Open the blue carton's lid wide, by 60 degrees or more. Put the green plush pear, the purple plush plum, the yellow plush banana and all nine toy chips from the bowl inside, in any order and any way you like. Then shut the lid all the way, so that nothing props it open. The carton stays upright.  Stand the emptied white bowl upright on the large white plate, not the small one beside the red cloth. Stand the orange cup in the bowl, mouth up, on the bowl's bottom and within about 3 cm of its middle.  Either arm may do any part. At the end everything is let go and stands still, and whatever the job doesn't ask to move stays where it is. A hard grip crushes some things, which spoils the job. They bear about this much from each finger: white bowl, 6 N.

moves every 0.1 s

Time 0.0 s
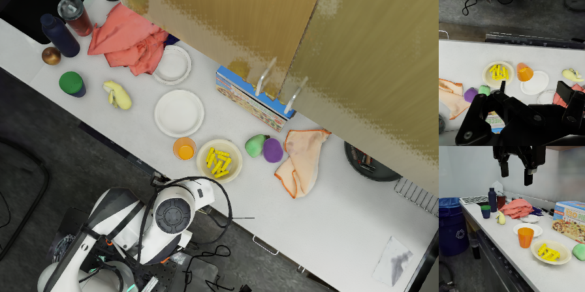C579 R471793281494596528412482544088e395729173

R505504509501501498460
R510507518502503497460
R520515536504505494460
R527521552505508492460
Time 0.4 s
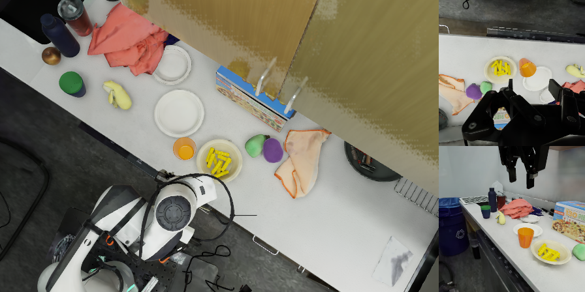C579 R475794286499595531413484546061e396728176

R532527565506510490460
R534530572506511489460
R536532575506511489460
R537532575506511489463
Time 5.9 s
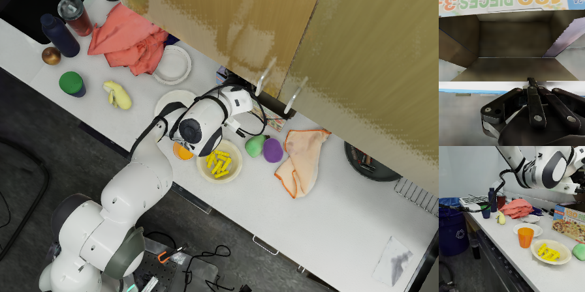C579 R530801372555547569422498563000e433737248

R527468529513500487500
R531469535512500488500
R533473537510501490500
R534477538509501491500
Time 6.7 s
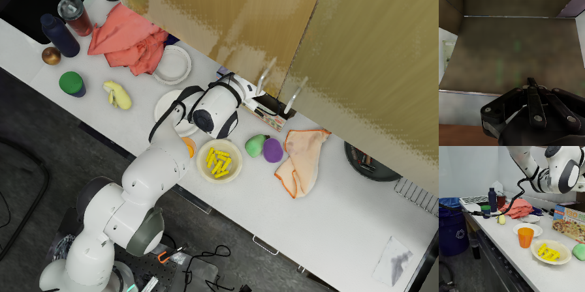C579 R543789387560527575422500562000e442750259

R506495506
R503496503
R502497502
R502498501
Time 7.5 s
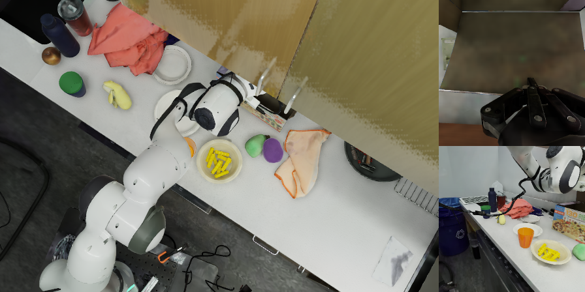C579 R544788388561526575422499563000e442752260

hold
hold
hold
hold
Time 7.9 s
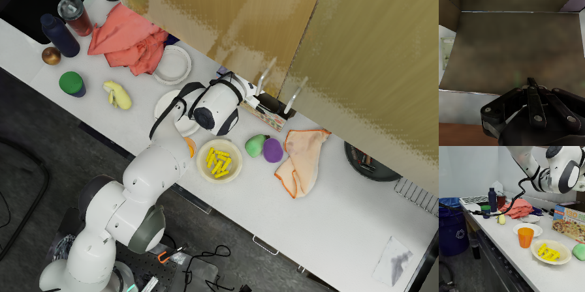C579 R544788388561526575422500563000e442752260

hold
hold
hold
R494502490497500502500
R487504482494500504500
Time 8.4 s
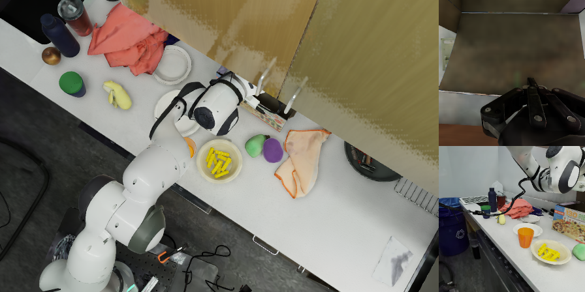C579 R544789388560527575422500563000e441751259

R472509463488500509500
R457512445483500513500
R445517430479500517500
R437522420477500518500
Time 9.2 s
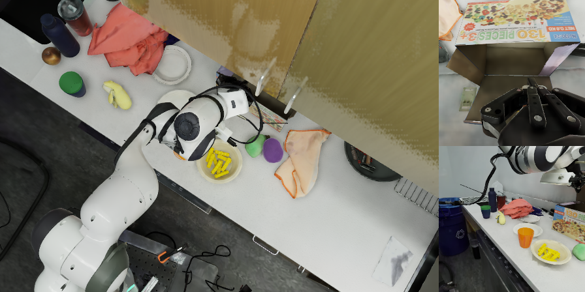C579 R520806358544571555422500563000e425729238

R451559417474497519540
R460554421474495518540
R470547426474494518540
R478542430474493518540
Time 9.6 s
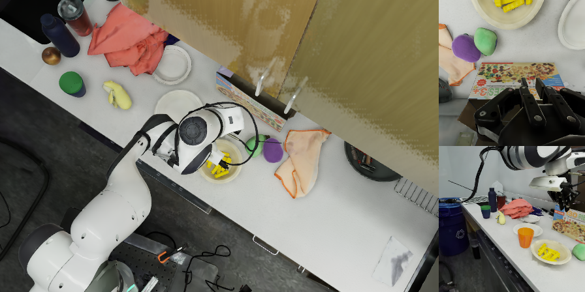C579 R508824337525591533419501559026e422726230

R484538434475494517540
R488535439476494516532
R492529450480495514523
R496525460482496511514
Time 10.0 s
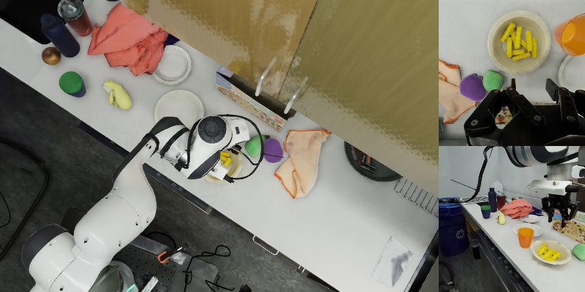C579 R502835319506599510415500553060e423726230

R500520472487497508505
R503516481490498505500
R506510488494499502500
R507505492496500500500
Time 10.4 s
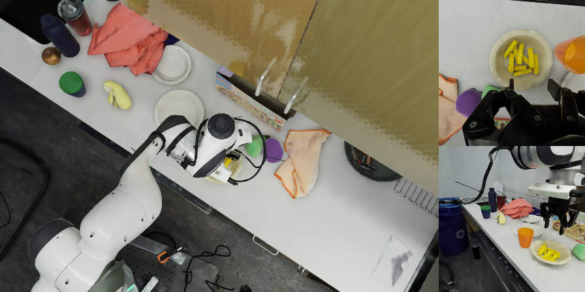C579 R500840314499600502413498550063e425727232

R508501494
R508500495
R508499495
R508500494
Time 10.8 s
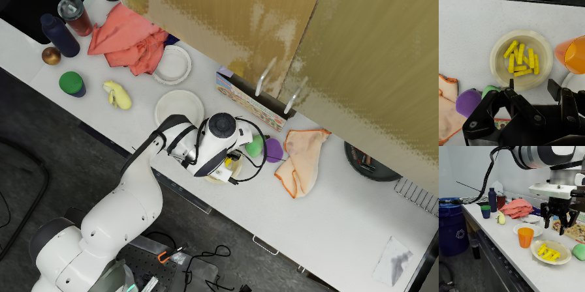C579 R501840313499600501413498550063e425727233

R507500494
R506501495
R503501497
hold
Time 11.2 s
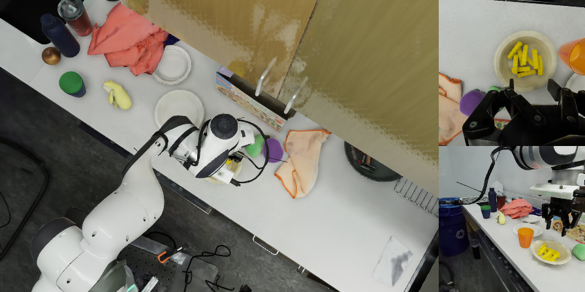C579 R502840312499600500413500550063e426727233

hold
hold
hold
R499499502
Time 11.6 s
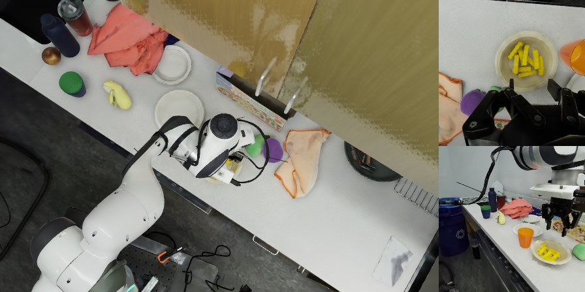C579 R503840312500600500413500550063e426728233

R499499502
R499500501
hold
hold
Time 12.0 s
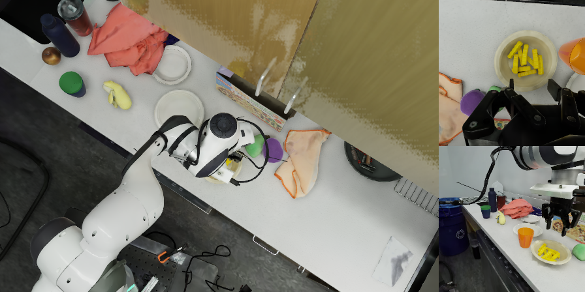C579 R502840312500600500414500551063e426728233

hold
hold
R507509502500503500465
R514518504500505500465
R520532501500508499469
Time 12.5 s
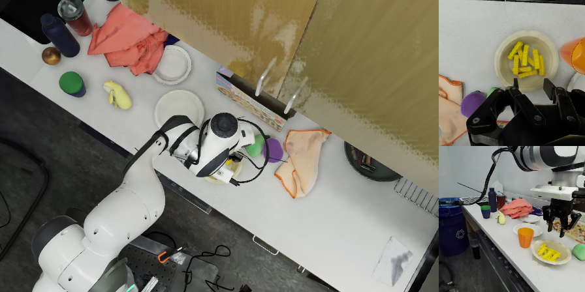C579 R503842312500600499415501553045e427728234

R525543498500510499478
R522546497501509499488
R517545498502507499500
R510536500503505499500
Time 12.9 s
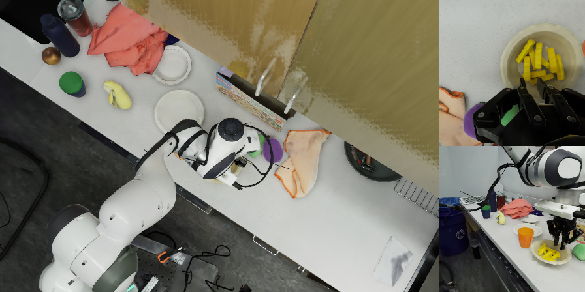C579 R508855310501600496419503559027e431732240

R503528501503503500500
R500518501504502500500
R498512500504502500500
R498508500504502500500
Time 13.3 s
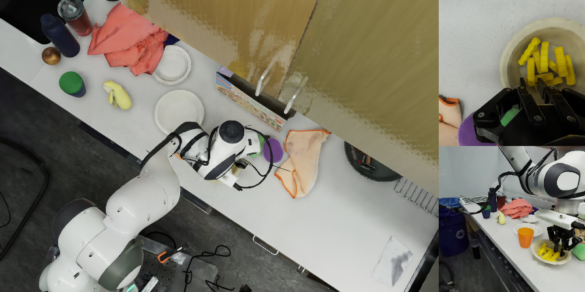C579 R509861310501600495420503560027e433734243

R498507501504502500500
R497507500504502500500
R496508499504502500500
R496507500504502500500
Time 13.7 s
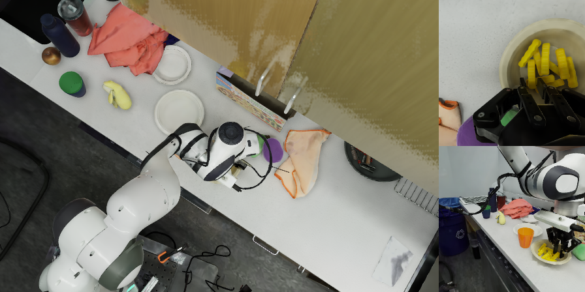C579 R509863309501600496420504560027e433735243

R497505501504502500500
R498503502504501500500
R498502502504501500500
R498501502504501500473
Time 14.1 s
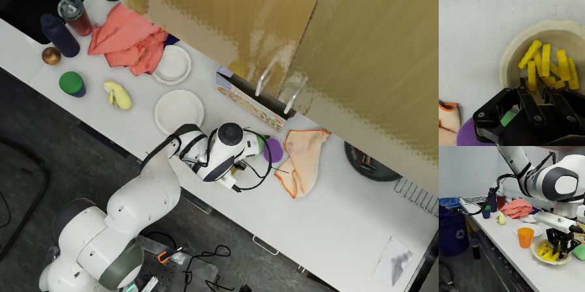C579 R508863309501600496420503560025e433735243

R498501502504501500473
R498501501503501500477
R498501499502500501486
R498501498501499501489
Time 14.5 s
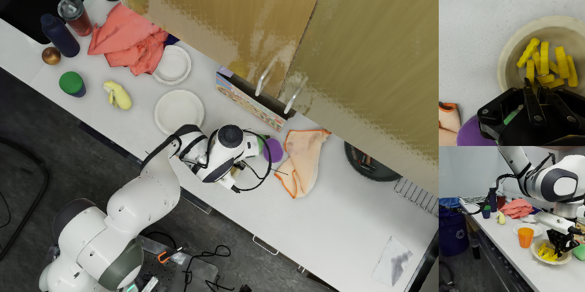C579 R509864310501600499421502562011e433734243

R498501498501499501489
R497501498500499500489
R497501498
R497501498
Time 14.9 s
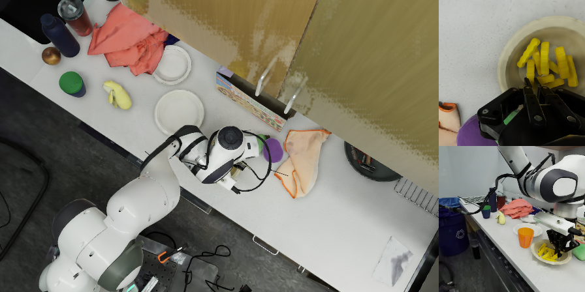C579 R509863310501600500421501561011e433734243

R497501498
R497501498
R496491497
R494482495
R495466495
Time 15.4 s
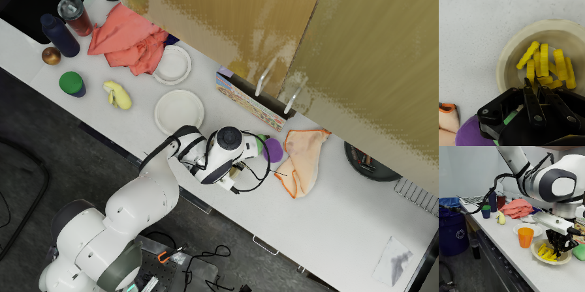C579 R507863309501600499421501561011e432733242

R498450497500500501490
R503440499
R507436500
R509446500
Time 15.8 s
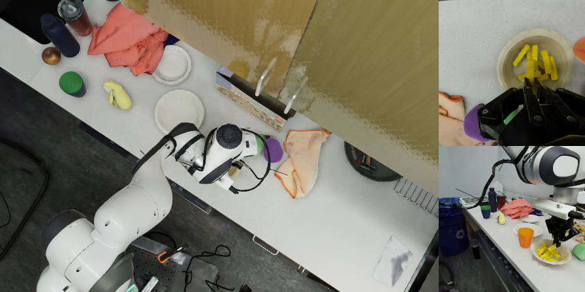C579 R505850309499600501421498561011e429730236

R510458500
R510473499
R510484499497500499490
R511489499497500499490
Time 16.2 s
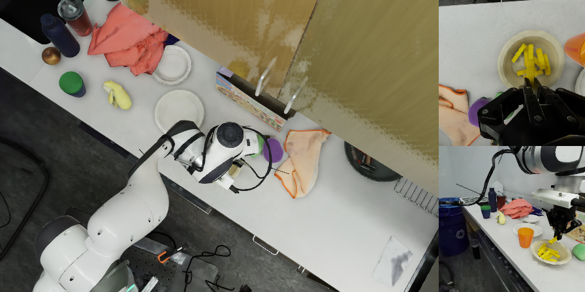C579 R505844309498600502421497561011e427728233

R511490499497500498490
R512489500497500498490
R512489500498500498490
R511491501
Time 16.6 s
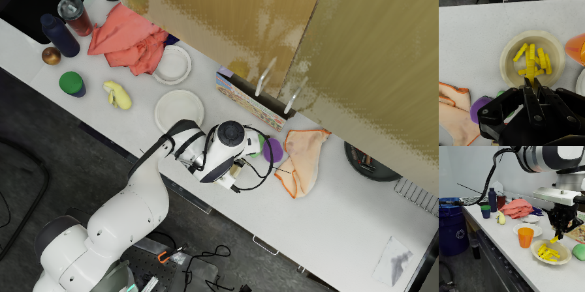C579 R506842309499600501420498560011e427728233

R508495501
R505499500
R502502500
R501503501
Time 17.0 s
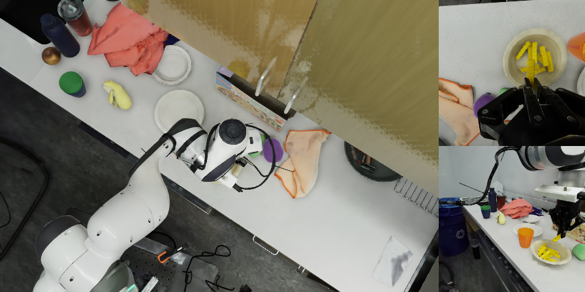C579 R508841309500600500420500560011e427728233

R500503501
R500501501
hold
hold
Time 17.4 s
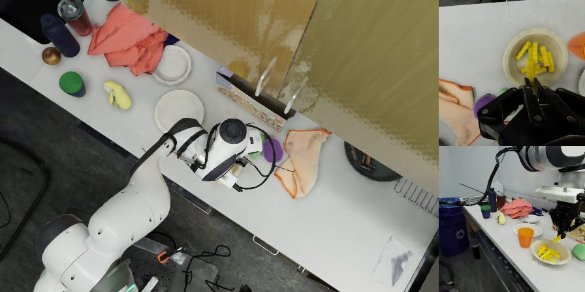C579 R508841309500600500421500561011e428728234

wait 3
R502495507503501497490
R506490514506502494490
R512480526512503489490
R515473534517503486490
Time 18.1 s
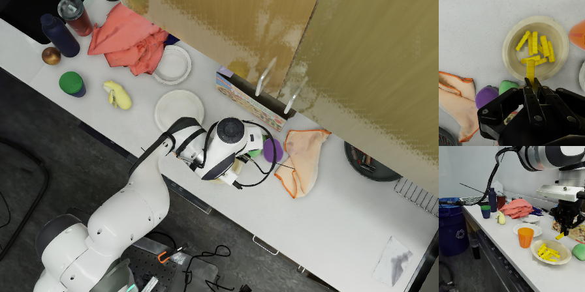C579 R512838315506600506422501563011e427728234

R515467539520504483490
R513465539521505482490
R511466537522505482490
R511466536522505482490
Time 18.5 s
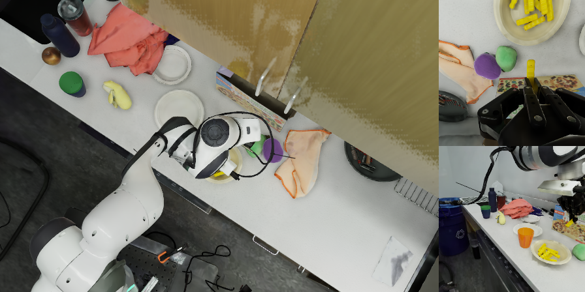C579 R519828329526593526426502567011e425727233

R513468537522505483490
R516468538521505483490
R523472546520504483490
R531477554519504483490
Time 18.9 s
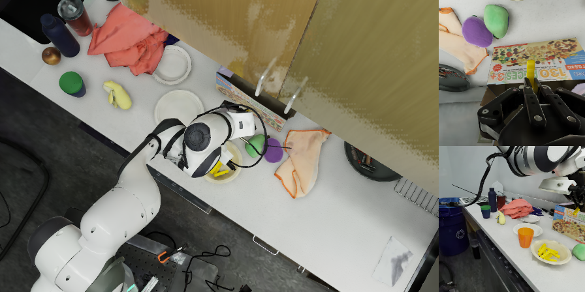C579 R524817342543580543429501571011e425728235

R542490562515503487490
R551499569511502489490
R556509571507501492490
R557517571506501494490
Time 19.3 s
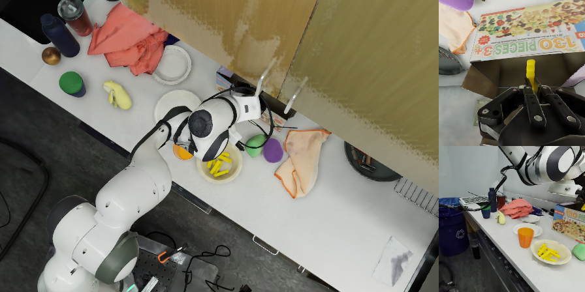C579 R535816360551571549430501572011e431736247

R549533558502501499490
R541547546498501504490
R530556531492501510490
R522557521488500514490
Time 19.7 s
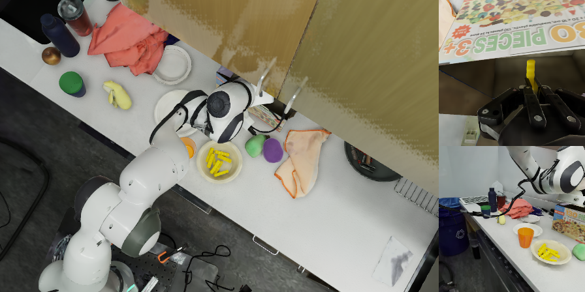C579 R544830371548575545431501573011e441751259

R516552515486500515490
R512549512487499515490
R509545511489498513490
R507543510492497511490
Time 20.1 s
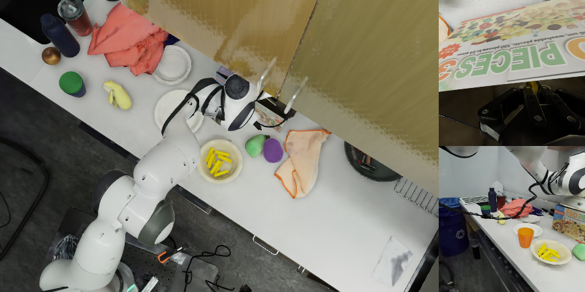C579 R546845372537588531433502574011e447762264

R506535509495497508490
R505527508497497506490
R504516507499497504514
R502507507501496503514
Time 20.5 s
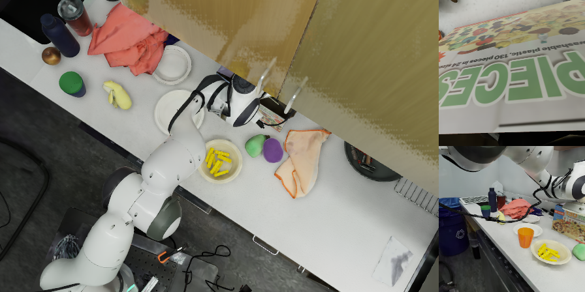C579 R547853373533590527433502574015e450770267

R501503505501496502514
R500501503501497502505
R500502502501497502500
R499502502501497503500
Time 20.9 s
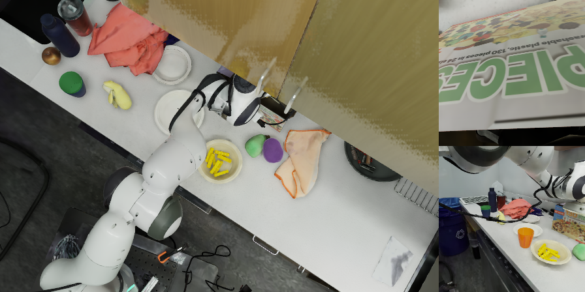C579 R547853374532590528432501574025e451771267

R500503501501497502500
R500502501
hold
hold
